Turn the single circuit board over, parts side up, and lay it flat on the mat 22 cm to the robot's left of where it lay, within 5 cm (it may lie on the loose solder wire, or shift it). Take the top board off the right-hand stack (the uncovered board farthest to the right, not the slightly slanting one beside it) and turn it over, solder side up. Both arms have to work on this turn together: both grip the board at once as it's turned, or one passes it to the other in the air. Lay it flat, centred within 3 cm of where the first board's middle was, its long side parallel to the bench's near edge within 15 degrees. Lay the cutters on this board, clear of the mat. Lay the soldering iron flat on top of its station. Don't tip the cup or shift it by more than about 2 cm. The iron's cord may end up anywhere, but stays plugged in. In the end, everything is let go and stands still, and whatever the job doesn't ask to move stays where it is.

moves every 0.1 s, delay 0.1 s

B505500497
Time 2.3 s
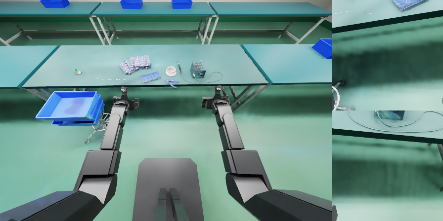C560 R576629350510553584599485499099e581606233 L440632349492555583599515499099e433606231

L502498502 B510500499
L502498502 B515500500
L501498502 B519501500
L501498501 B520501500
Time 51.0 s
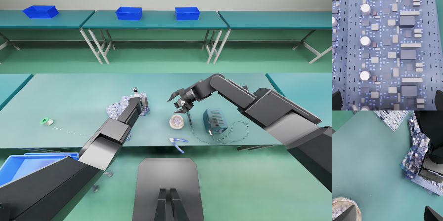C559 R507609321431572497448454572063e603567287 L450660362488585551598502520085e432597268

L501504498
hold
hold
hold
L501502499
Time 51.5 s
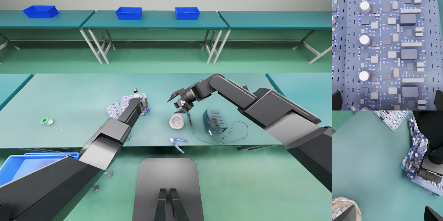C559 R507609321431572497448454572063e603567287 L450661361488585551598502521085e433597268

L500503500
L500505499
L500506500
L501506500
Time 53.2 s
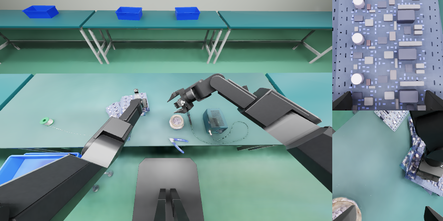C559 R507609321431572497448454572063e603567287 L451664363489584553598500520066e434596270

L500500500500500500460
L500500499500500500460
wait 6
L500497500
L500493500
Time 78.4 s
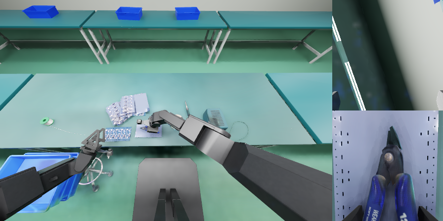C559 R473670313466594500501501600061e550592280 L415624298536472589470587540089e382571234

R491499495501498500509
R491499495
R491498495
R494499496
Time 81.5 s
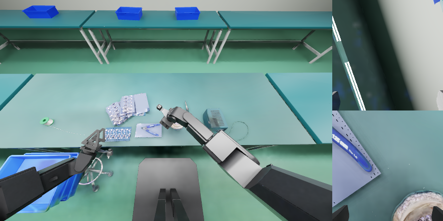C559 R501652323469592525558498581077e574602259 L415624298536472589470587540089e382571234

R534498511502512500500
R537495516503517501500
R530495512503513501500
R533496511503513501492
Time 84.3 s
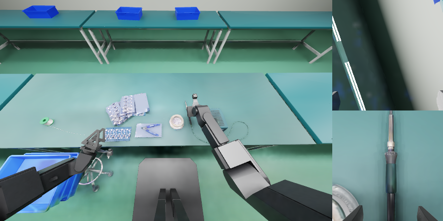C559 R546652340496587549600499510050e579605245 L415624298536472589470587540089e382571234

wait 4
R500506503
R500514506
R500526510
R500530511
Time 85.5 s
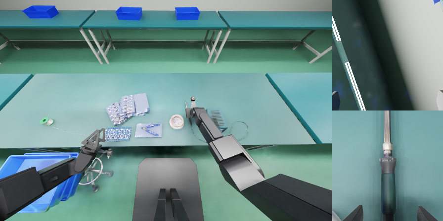C559 R547665344496587549600500509050e576604251 L415624298536472589470587540089e382571234

R500513503
R499511502
R499509503
R499507503
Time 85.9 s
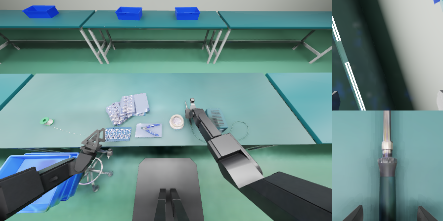C559 R547670345496587549600500509050e576604253 L415624298536472589470587540089e382571234

R498506503
R498506502
R498506502
R499504502500499500460
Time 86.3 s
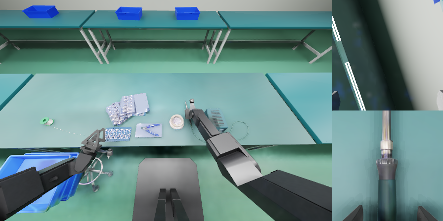C559 R547672346496587549600500509050e575603254 L415624298536472589470587540089e382571234

R498501502500499500460
R498499502500500499464
R499498502501500499484
R498498502501499500485
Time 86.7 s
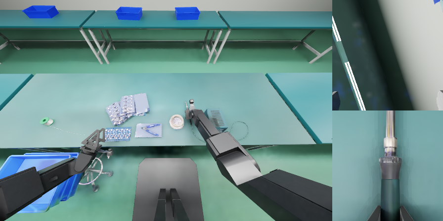C559 R547674346495587549600500509016e574603255 L415624298536472589470587540089e382571234

R499498502501499500485
R500498502
R501498502
R500498502
R500498502
R500498502
hold
R500491500
R500483500
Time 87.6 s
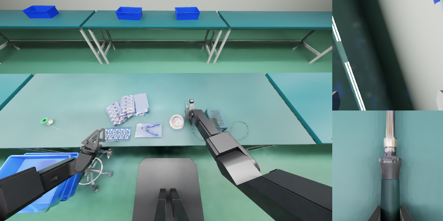C559 R547673346495587549600500509016e575603255 L415624298536472589470587540089e382571234

R502463500
R507451498
R522447494
R532447493503502499490
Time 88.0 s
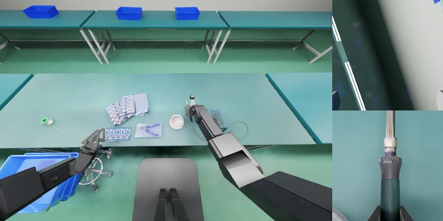C559 R546660346494588548599502510016e577603252 L415624298536472589469587540089e382571234

R543456489502503499490
R549464487502503499490
R550480485501503499490
R547490484
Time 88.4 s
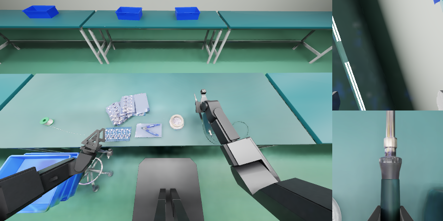C559 R558645343496587549600500507016e586602246 L415624298536472589469587540089e382571234

R542496484
R531498487
R533498488500502499490
R533497487
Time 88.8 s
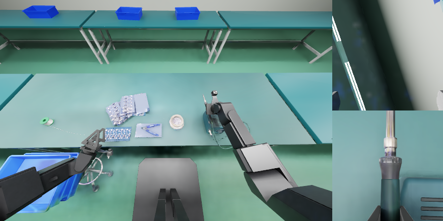C559 R573643338497587549600500506016e596599239 L415624298536472589469587540089e382571234

R542498484500502499490
R536498488500503498490
R527501490
R520504491
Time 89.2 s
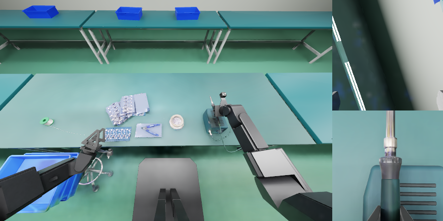C559 R583643335498587549600500504016e602597235 L415624298536472589470587540089e382571234

R524507489
R523506490
R516510493
R510514493
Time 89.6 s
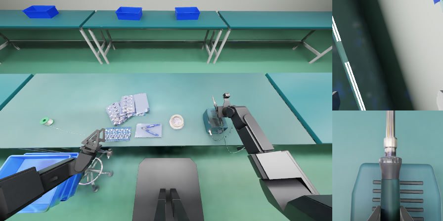C559 R587642334497586551600500505016e604595233 L415624298536472589469587540089e382571234

R509516492497502499490
R507515492
R505513493
R505513493
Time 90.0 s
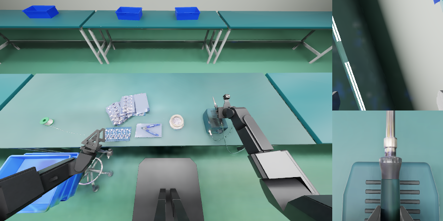C559 R589645334498586551600500504016e605595233 L415624298536472589469587540089e382571234

R504514493
R503512493
R501510493
R500508494
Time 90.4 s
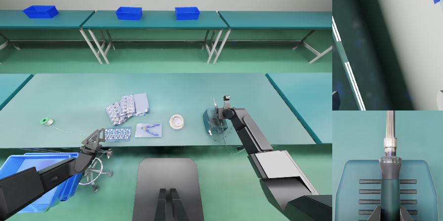C559 R591647334499586551600500503016e605595233 L415624298536472589469587540089e382571234

R500507494
R500507494
R500507494
R500506494
R500505496
R499503498
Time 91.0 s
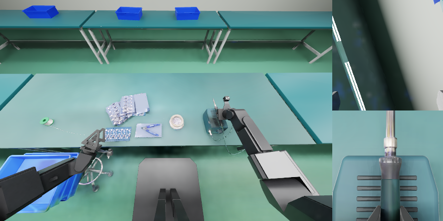C559 R591649333499587550600500503016e605595232 L415624298536472589469587540089e382571234

hold
hold
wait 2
R500500500501500500519
R500500500501500500519
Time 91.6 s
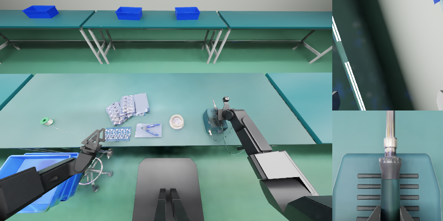C559 R591649332499587550600500503017e604595232 L415624298536472589469587540089e382571234

R500500499500500500517
hold
hold
hold
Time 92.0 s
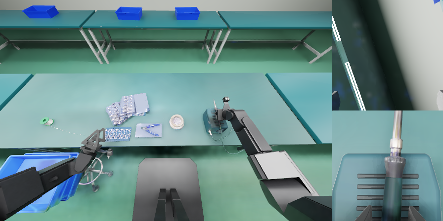C559 R591649332499587550600500503033e604595232 L415624298536472589469587540089e382571234

hold
R500495500
R500492500
R500482500
R500472501
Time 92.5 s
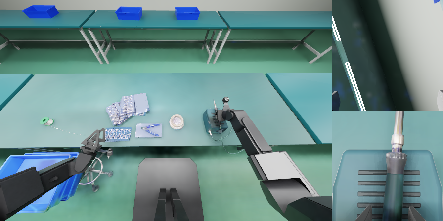C559 R590650331499587549600500503033e604595232 L415624298536472589469587540089e382571234

R503462497503500500507
R506457491503500500507
R508456484502500500512
R508456482503500499509
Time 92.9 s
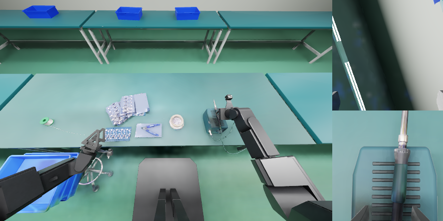C559 R588640328498588548600501504039e605595229 L415624298536472589469587540089e382571234

R506465488504499499508
R504474492503499499500
R505484497
R505489500
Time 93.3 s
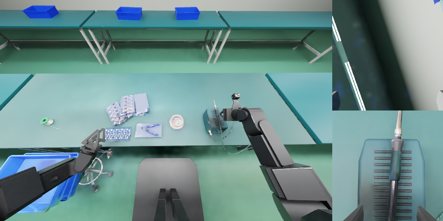C559 R589630322498587549600500504049e609593222 L415624298536472589469587540089e382571234

R506493501
R507493502
R507493502
R505494502
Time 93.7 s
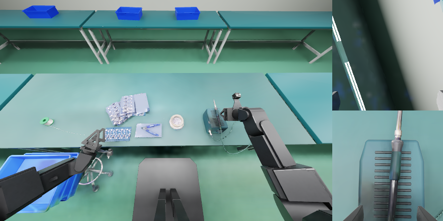C559 R590628322498587549600500504049e609592222 L415624298536472589469587540089e382571234

R501497501
hold
hold
hold
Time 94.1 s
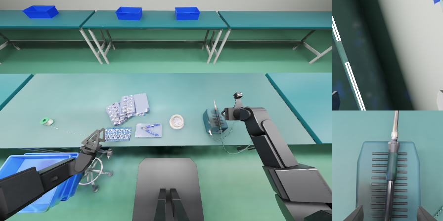C559 R590628322499587550600500504049e610592222 L415624298536472589469587540089e382571234

hold
hold
hold
hold
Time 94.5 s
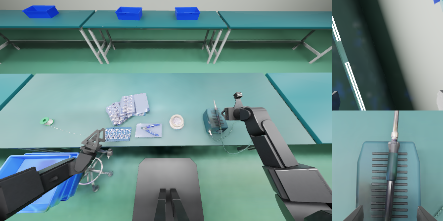C559 R590627322498587550600500504049e610592222 L415624298536472589469587540089e382571234

hold
hold
hold
hold
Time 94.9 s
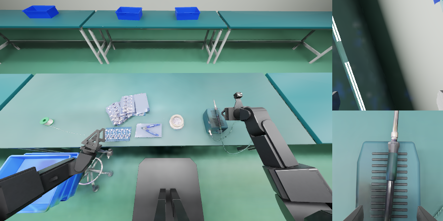C559 R590627322499587550600500504049e610592222 L415624298536472589469587540089e382571234

hold
hold
hold
hold
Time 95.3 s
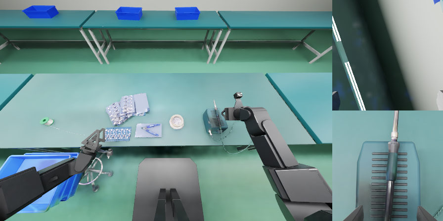C559 R590627322499587550600500504049e610592222 L415624298536472589469587540089e382571234

done
